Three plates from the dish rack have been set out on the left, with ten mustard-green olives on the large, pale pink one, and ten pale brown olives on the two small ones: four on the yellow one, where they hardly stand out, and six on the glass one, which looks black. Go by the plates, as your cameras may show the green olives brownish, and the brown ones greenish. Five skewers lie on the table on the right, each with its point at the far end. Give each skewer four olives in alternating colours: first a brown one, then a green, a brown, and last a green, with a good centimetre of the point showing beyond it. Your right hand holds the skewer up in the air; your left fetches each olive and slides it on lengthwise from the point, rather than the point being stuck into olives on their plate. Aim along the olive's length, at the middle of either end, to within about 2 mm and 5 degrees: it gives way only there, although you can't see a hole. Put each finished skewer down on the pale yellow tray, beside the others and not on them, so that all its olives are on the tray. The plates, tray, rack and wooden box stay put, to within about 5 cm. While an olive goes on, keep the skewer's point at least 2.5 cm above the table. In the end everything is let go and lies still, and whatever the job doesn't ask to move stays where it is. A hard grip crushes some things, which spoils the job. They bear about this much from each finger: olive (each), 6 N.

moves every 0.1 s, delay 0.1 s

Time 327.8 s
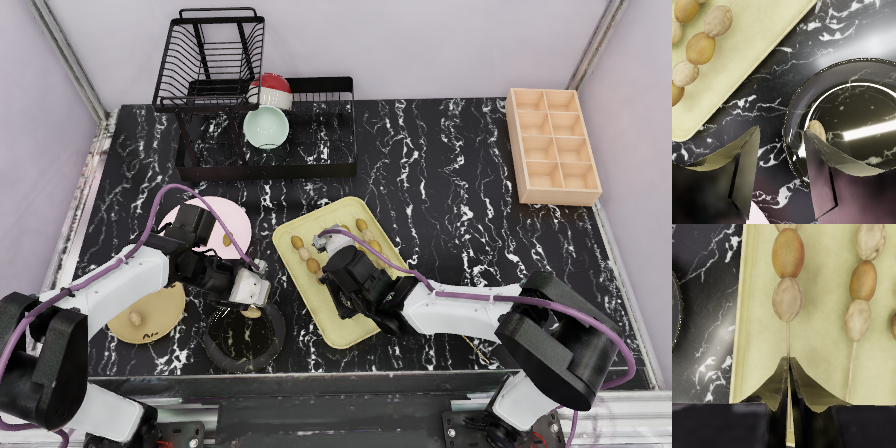C559 R500727348458570558584505554001 L465719346572569499473527407036

R517517505504509494500 L475517485491496512500
R516512505504507494500 L475518485491496512500
R516509504504507494500 L476517485491496511500
R517509503504506494500 L479516487492497511500
R517509503504506494500 L483514488494498509500
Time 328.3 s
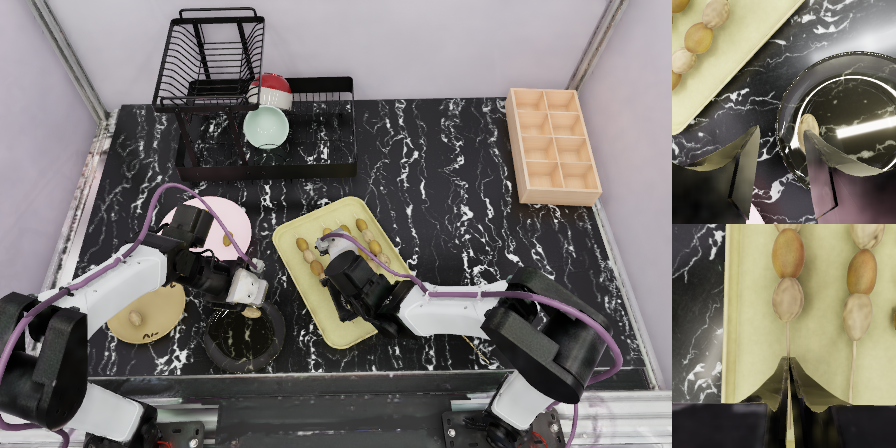C559 R501730349461571559586505551001 L463720345571571498475523406036

R517509503504506493500 L488511490495499508500
R516508503503506494500 L492508493497499505500
R512504504503505495500 L495505495498500503500
R509502504502504497500 L498503497
R506501503501502498500 L500502498
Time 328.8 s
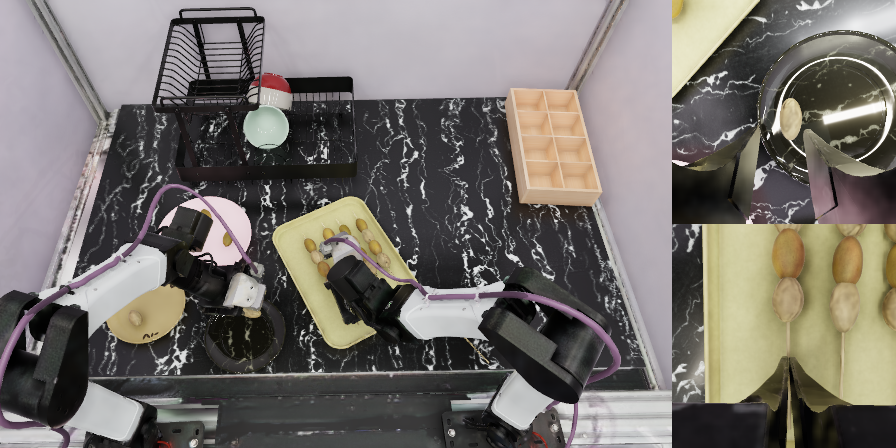C559 R504732349466571562588500548001 L459722343565576496474517405036

R503501501
hold
hold
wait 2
R500501499500499500517
R500501499500499500517
